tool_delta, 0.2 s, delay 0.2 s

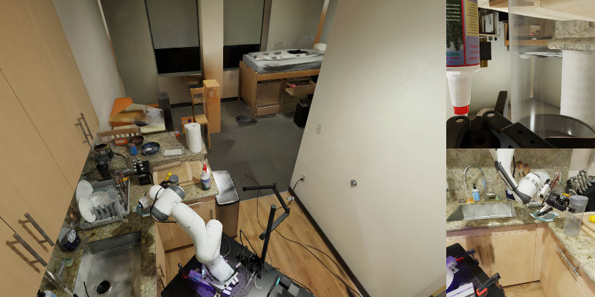R -409 1302 1288, 55 16 82, -83 0 55, 89. Camera 1614, 0 59 81, 100 0 0

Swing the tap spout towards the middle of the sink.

R500498497500500499500
